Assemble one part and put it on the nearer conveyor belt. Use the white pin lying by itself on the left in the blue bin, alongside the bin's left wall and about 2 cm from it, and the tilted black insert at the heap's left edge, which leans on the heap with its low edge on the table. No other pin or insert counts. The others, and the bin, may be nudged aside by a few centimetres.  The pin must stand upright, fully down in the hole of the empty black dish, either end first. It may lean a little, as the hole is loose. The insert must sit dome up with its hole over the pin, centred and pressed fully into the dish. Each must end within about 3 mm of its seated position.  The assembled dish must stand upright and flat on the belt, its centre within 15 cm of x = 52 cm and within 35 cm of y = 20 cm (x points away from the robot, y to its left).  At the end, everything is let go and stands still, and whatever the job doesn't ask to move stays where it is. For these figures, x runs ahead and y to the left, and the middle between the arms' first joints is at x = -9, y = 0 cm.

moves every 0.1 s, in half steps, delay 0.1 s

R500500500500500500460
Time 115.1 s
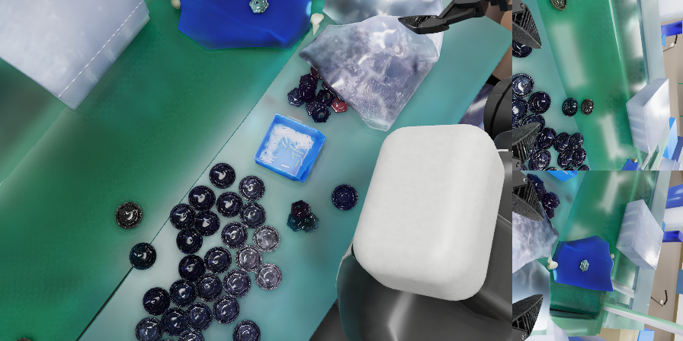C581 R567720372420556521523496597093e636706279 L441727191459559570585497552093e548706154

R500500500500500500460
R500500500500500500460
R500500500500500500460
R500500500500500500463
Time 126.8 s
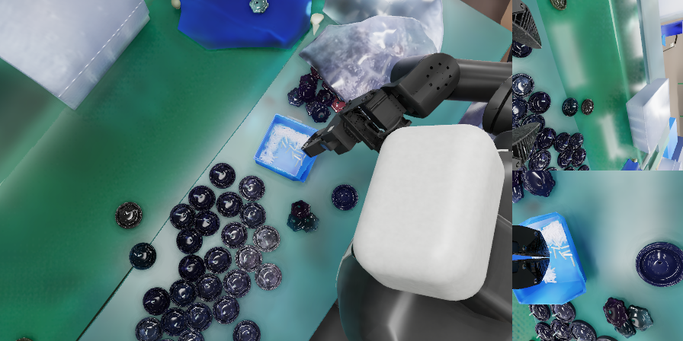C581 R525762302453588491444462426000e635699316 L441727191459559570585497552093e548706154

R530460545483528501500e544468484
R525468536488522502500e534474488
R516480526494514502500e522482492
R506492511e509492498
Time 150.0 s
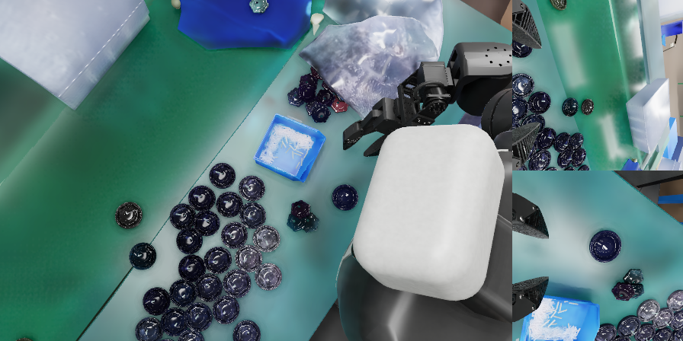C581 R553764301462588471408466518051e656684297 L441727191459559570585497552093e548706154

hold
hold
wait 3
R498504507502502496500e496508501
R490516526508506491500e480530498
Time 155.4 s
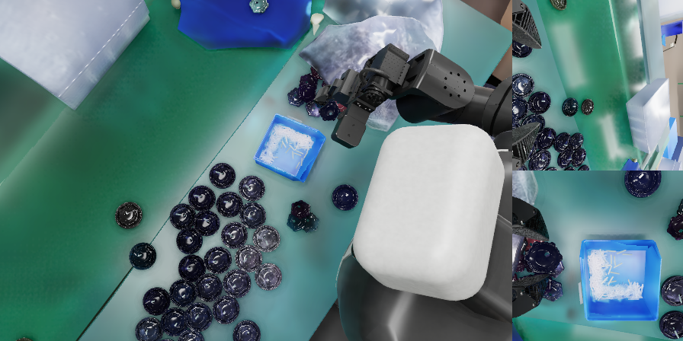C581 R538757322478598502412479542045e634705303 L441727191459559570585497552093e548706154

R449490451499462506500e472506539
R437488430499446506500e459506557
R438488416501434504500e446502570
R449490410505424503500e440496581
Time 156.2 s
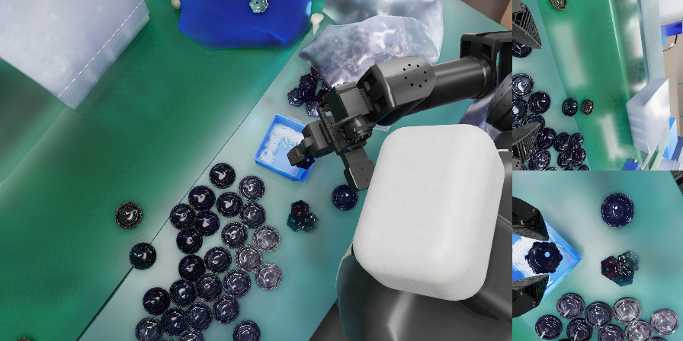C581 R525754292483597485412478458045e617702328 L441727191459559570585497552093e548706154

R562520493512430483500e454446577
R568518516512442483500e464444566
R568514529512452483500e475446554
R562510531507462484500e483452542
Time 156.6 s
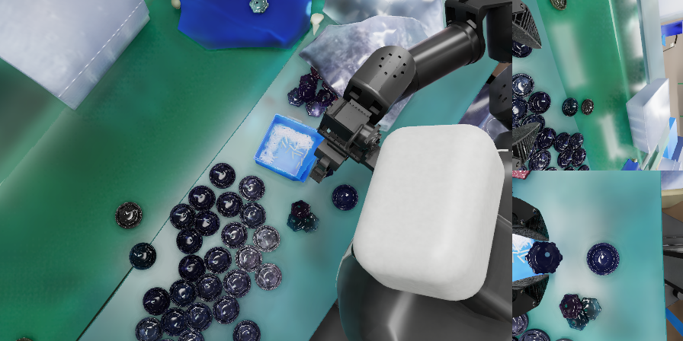C581 R540758291503599489442493419045e608691343 L441727191459559570585497552093e548706154

R548506530507474486500e489462530
R528504521504486492500e494476518
R510502510502494496500e498490507
R502502506
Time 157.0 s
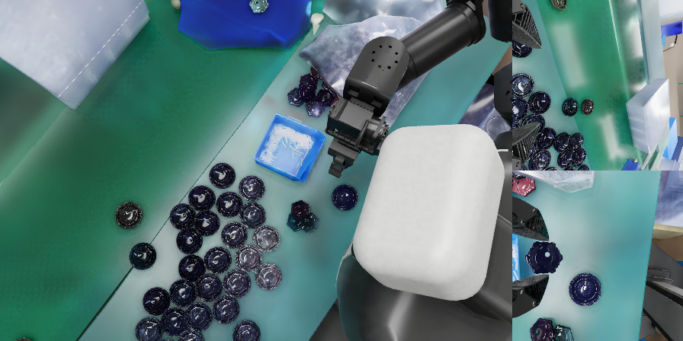C581 R546758295511599492453498412045e606686348 L441727191459559570585497552093e548706154

hold
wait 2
R500504490499498498500e492504499
R499512464492488494500e465516495
R498520432486476486500e430528491
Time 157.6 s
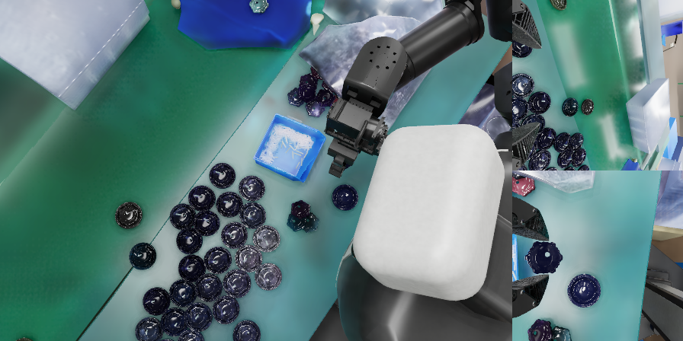C581 R547760292513599490455497411045e601687347 L441727191459559570585497552093e548706154

R500526415483464480500e395532486
R505528415487454477500e371524479
R512528436494450474500e360508475
R515524464502450475500e361494470
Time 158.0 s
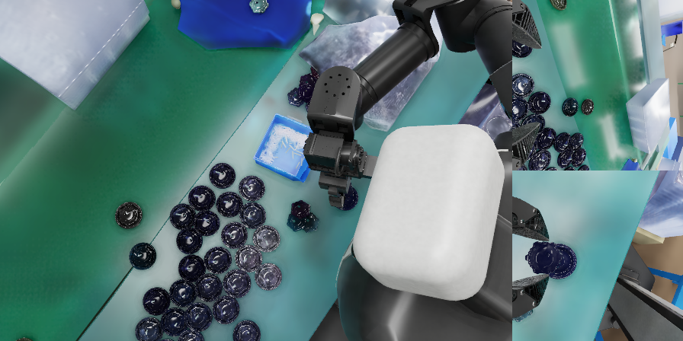C581 R548764277530594486478492403045e584691344 L441727191459559570585497552093e548706154

R512522493511454478500e376482470
R507518512514464486500e403476474
R501510517511478491500e439480483
R499504511506490495500e475490492
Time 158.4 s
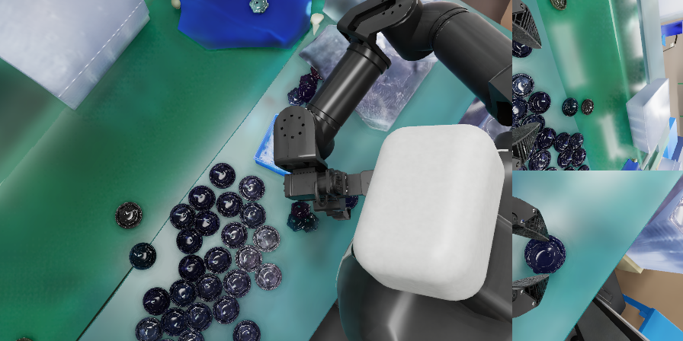C581 R550768274544590501506498400045e562689339 L441727191459559570585497552093e548706154

R498502504
hold
hold
hold
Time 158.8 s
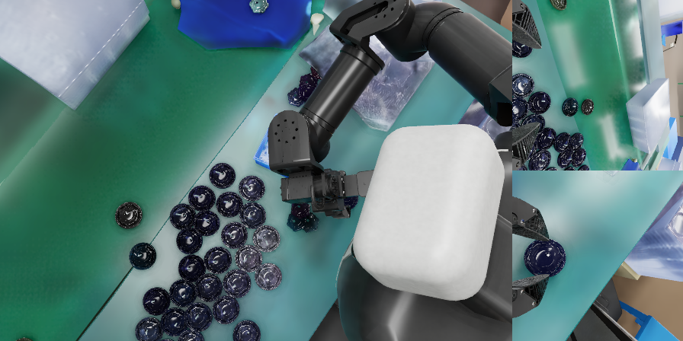C581 R550768275546589504508500400045e559688338 L441727191459559570585497552093e548706154

R502506499e502502499
R503518500e500504497
R503522500e500504497
R502514499e500504497
R500504497
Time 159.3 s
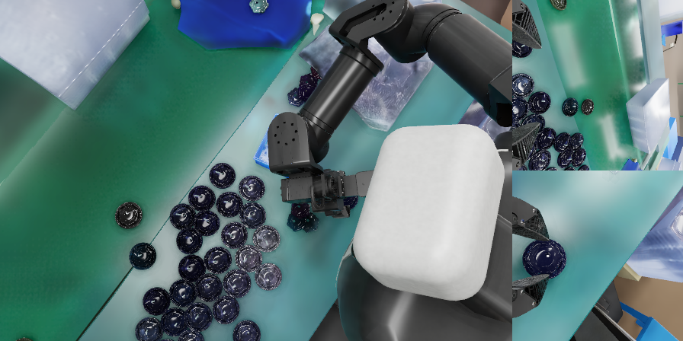C581 R550771276546589504508500400045e559688337 L441727191459559570585497552093e548706154

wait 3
R500502497
R500504497
R500506497e481478505
R500506500e474470506
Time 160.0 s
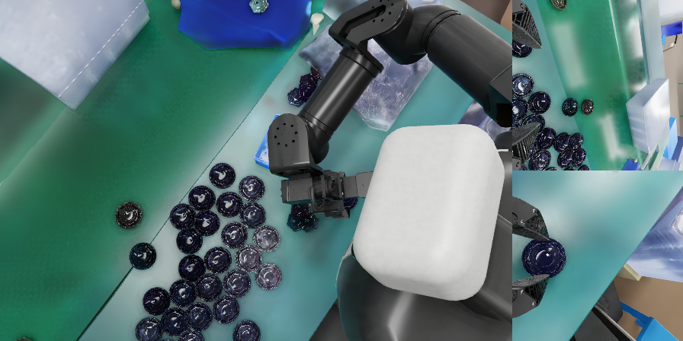C581 R551771275546589503508500400045e559688337 L441727191459559570585497552093e548706154

R496506508
R501508504
R501506502
R501506502e484480503
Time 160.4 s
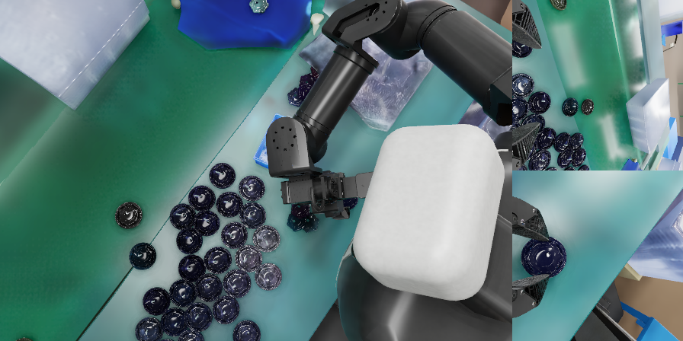C581 R551772275546589504509500400045e555685337 L441727191459559570585497552093e548706154

R500506500e481478502
R495504507
R498502504
hold
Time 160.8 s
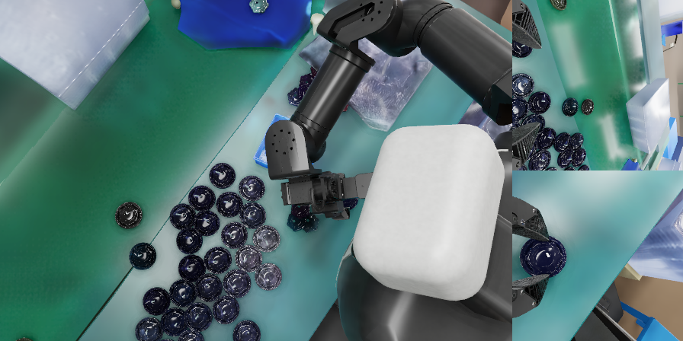C581 R551773275546589504509500400045e553683337 L441727191459559570585497552093e548706154

hold
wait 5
R500500500500500500514
R500498500500500500506
R500498500500500500487
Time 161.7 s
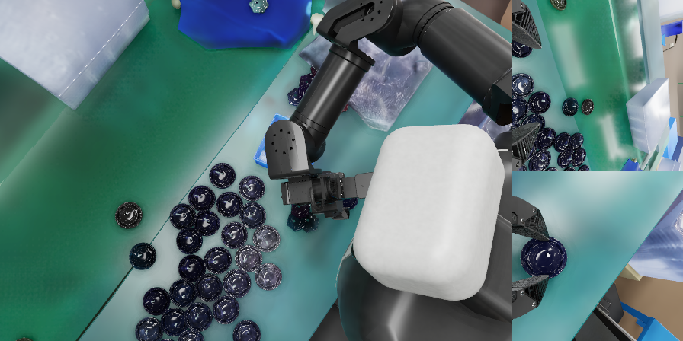C581 R550773275546589504509500400052e553683338 L441727191459559570585497552093e548706154

R503498500500500500487
R503502500500500500487
R502506499500500500494e493492501
R502506499500500500495e490490500
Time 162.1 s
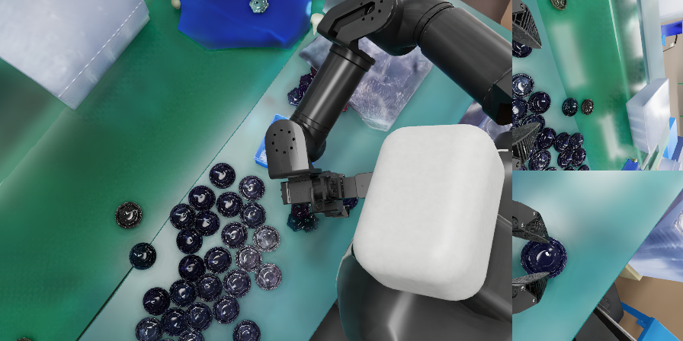C581 R551773275546589504508500400039e553683338 L441727191459559570585497552093e548706154

R501504502
R500504500
R502504499500500500506
R502504499
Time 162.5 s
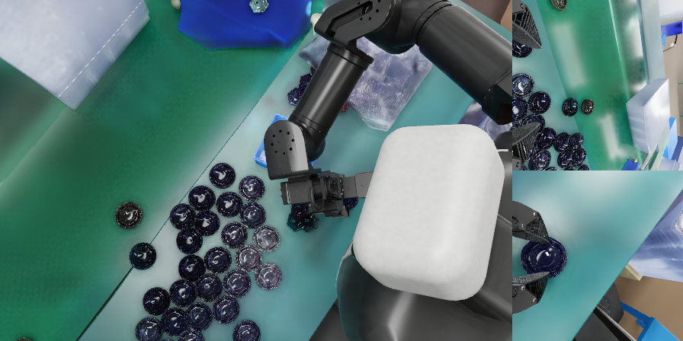C581 R551773275546589504508500400039e552681338 L441727191459559570585497552092e548706154

R502504499
R502504499
R500504500
R502504499
R502504499
R502504499
R502504499
R502504499
R502504499
R500504500
R502504499
R502500499501500502514
R502496499
R503500500500500500521
R504504502500500500514
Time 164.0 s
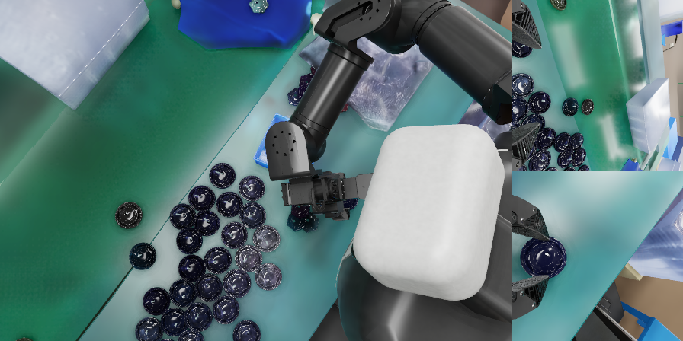C581 R551773275545589504508500400050e552681338 L441727191459559570585497552093e548706154

R504506502500500500520
R504508499500500500514
R502512499500500500510
R502516499
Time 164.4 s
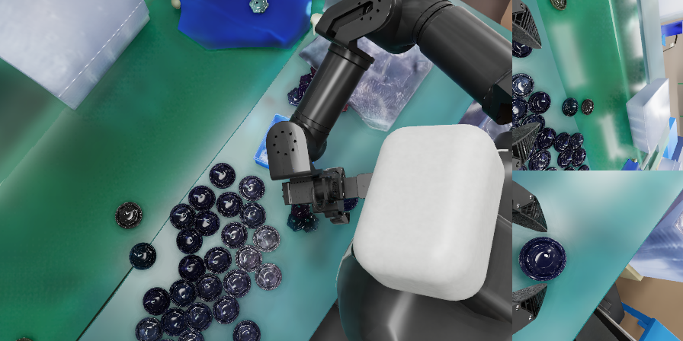C581 R551774275545589504508501400070e552682338 L441727191459559570585497552092e548706154

R503512497
R503504497
R502500496497498500494
R502500496497498500494
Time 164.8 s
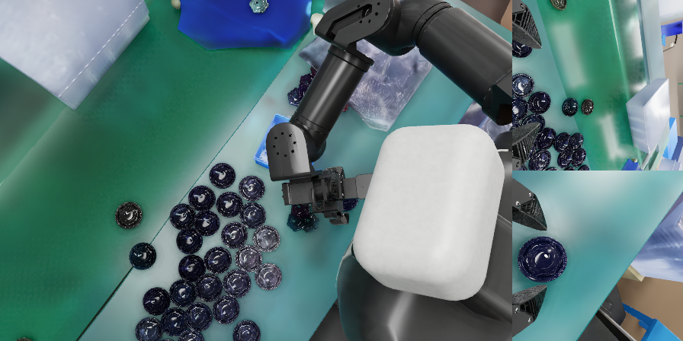C581 R551776275545589504508501400072e552682337 L441727191459559570585497552093e548706154

R500502497500500500487
R499500498500500500487
R500500500500500500487
R500500500500500500487
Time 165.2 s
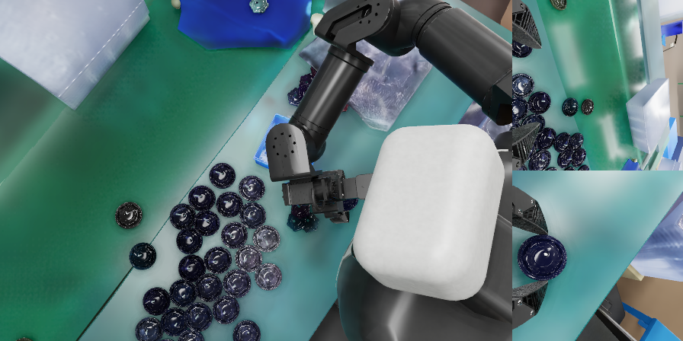C581 R551776275545589504508500400061e552682337 L441727191459559570585497552093e548706154

R500500500500500500494
R500500500500500500494
R500488500500500500494
R500476500500500500504
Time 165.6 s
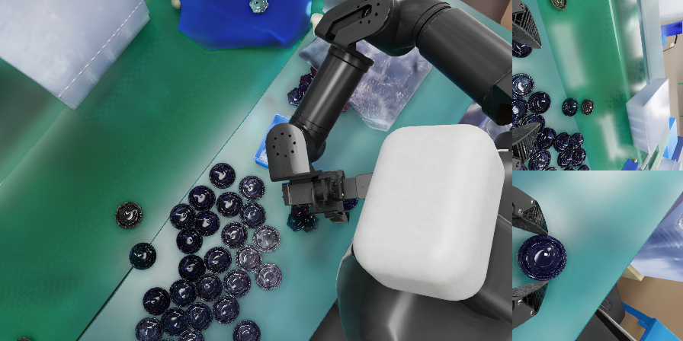C581 R551776275545589504508500400061e552682338 L441727191459559570585497552093e548706154

R500468500
R498468501
R497468500
R496468501
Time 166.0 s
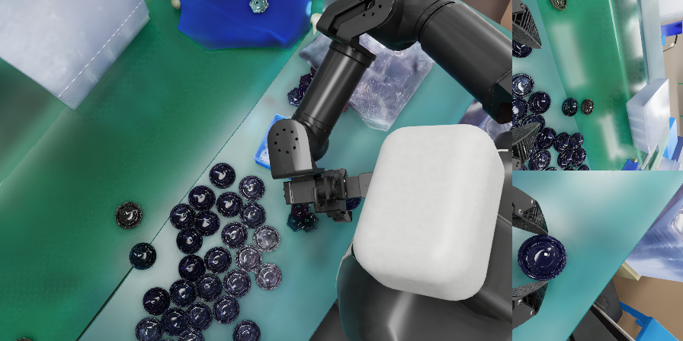C581 R552770275546589504508500400061e552680339 L441727191459559570585497552093e548706154

R497468500e488470510
R498476501e486470509
R498488501
R500496500
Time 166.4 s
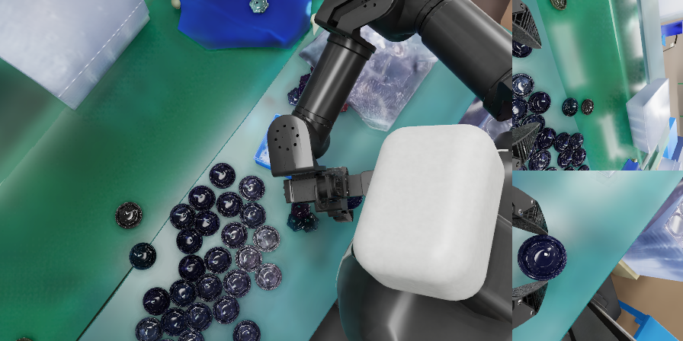C581 R551765275545589504508500400061e551676341 L441727191459559570585497552093e548706154

hold
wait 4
R485494507500514500500e508494509
R445478525500548497500e530478533
R388456556502586499500e556458555
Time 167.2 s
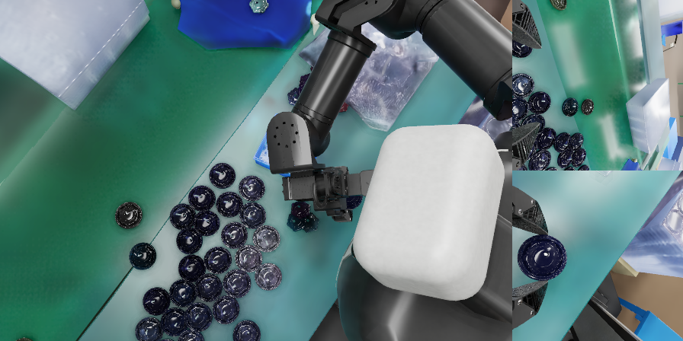C581 R548763276547588497494499400061e555672344 L441727191459559570585497552092e548706154

R342434592500612503500e576444567
R328414619496618508500e588438565
R347412626493602511500e582446549
R400434596495566509500e555464529
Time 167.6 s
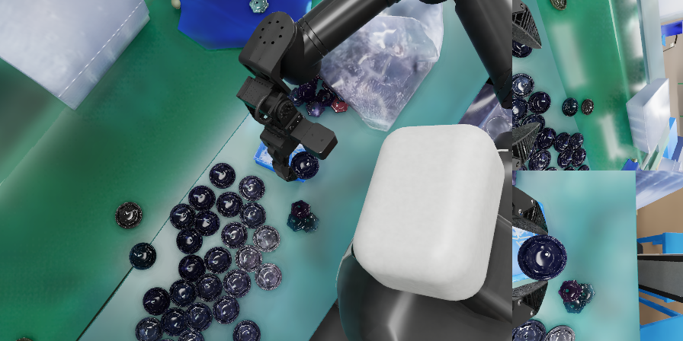C581 R521750292533588466432497427061e566665353 L441727191459559570585497552092e548706154

R457470546499528506500e525486511
R490492510
hold
hold
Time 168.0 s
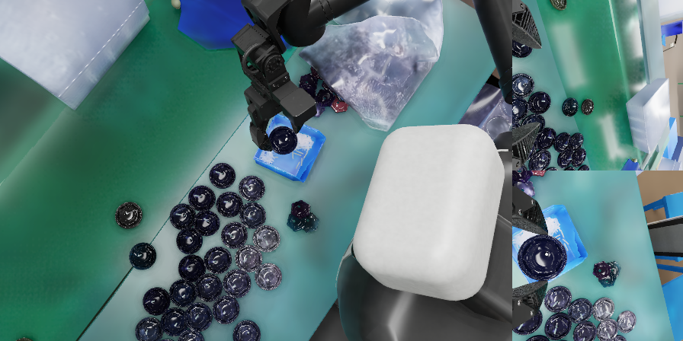C581 R512744301522589459419494442061e572661357 L441727191459559570585497552092e548706154

hold
R492506499499506498500e496504498
R463516499495522497500e489512493
R427532503490542498500e478520489
R398550515489560496500e470528483
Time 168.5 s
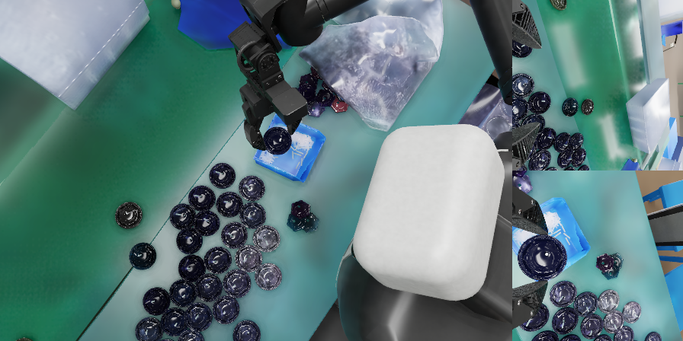C581 R506746301518587455413493452061e570662356 L441727191459559570585497552092e548706154

R380568534492574494500e465534477
R373584556494584492500e461540472
R382594580498586491500e462542469
R403602599504584489500e465542467
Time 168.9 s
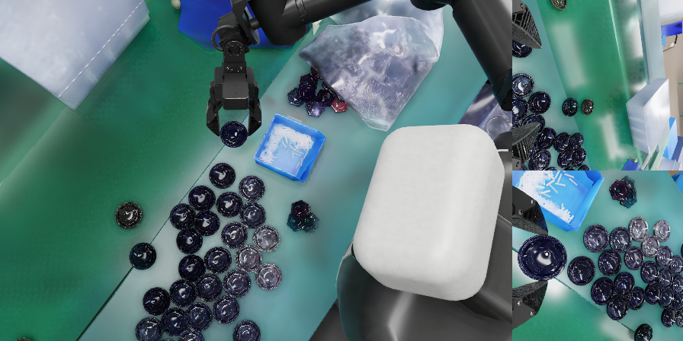C581 R478762312490585448401496513061e563670350 L441727191459559570585497552092e548706154

R431600604507576489500e469538466
R457590598508564491500e474534469
R479572582508550491500e482526476
R493544548505530493500e490516485
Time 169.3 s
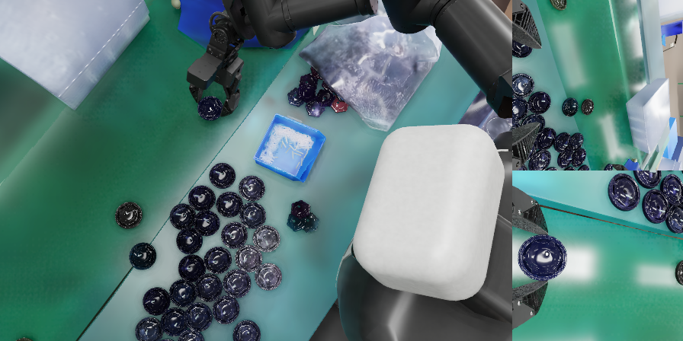C581 R468780332473588462418500557061e558676345 L441727191459559570585497552092e548706154

R497516515502510499500e495506494
hold
hold
hold
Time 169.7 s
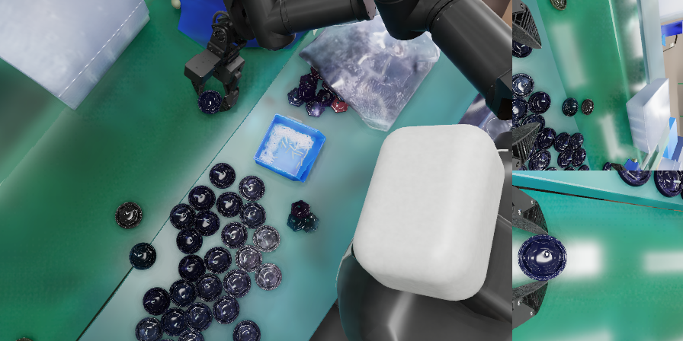C581 R468783334473589464420500560061e557677344 L441727191459559570585497552092e548706154

hold
R498498501500500500514
R498498501500500500512
R500500500500500500510
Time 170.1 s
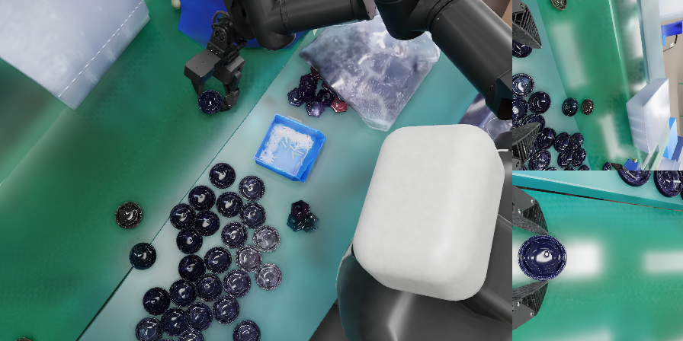C581 R468782334472589464420500560069e557677344 L441727191459559570585497552092e548706154

hold
hold
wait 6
R498484501e504490507
R498450501e513472523
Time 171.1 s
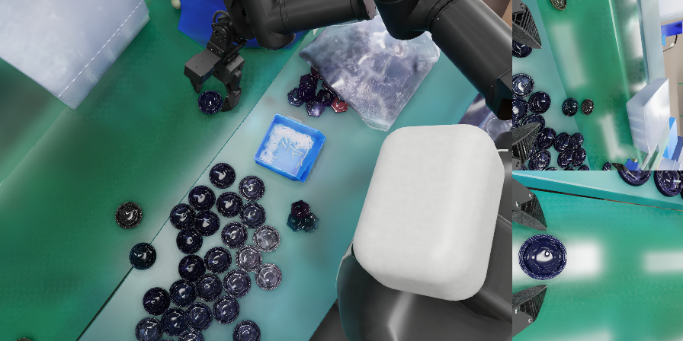C581 R468782334473589463420500560072e558676345 L441727191459559570585497552092e548706154

R497420505e524458535
R495426504e521462529
R496460501e511480514
R501488502
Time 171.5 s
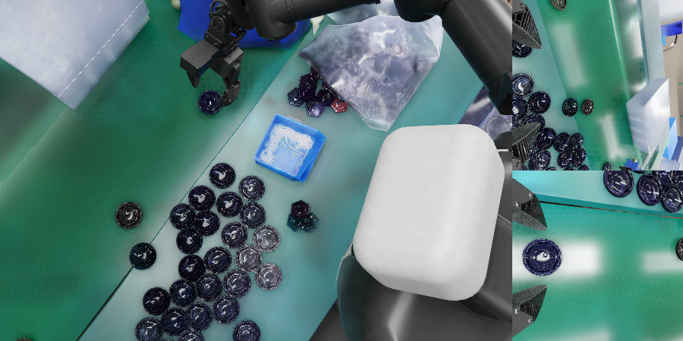C581 R467770334472589463420500560072e560671349 L441727191459559570585497552092e548706154

hold
hold
R500498503
R500498503
hold
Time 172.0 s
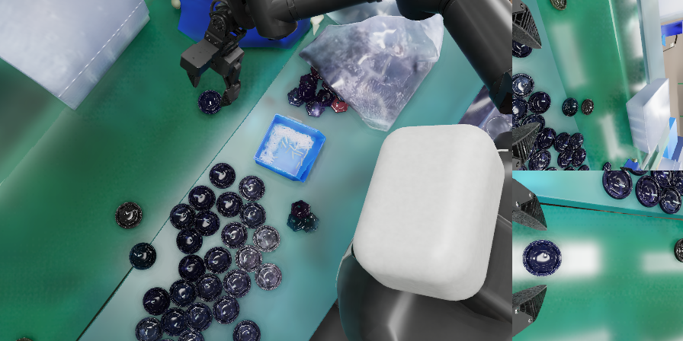C581 R468770334472589463420500560072e561671349 L441727191459559570585497552092e548706154

hold
hold
hold
hold
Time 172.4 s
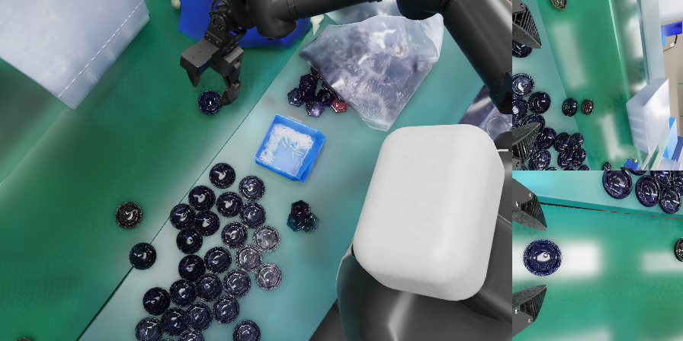C581 R468770334472589464420500560072e561671349 L441727191459559570585497552092e548706154

hold
hold
hold
hold
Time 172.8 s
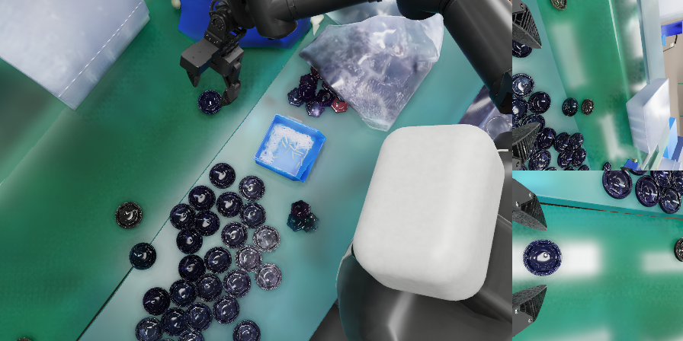C581 R468770334472589464420500560072e561671349 L441727191459559570585497552092e548706154

hold
hold
hold
hold
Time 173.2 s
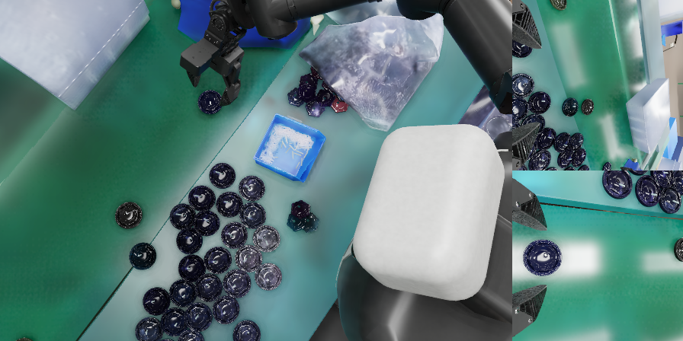C581 R468770334472589464420500560072e561671349 L441727191459559570585497552092e548706154

done
